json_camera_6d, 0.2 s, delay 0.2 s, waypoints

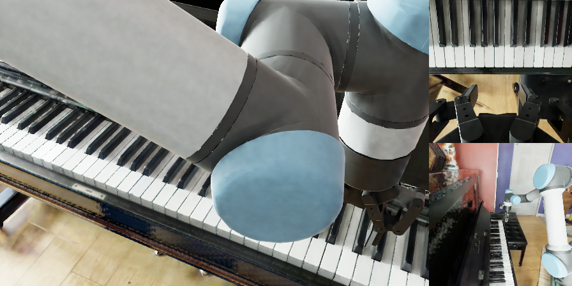R 158 102 527, 0 72 69, 91 29 -30, 59. Camera 561, 0 -73 -69
{"arm": {"position": [0.158, 0.102, 0.527], "rotation": [0.416, -0.626, 0.659, 0.909, 0.288, -0.300], "gripper": 0.059}}

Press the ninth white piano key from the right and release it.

{"arm": {"position": [0.158, 0.099, 0.521], "rotation": [0.421, -0.625, 0.657, 0.907, 0.287, -0.308], "gripper": 0.085}}
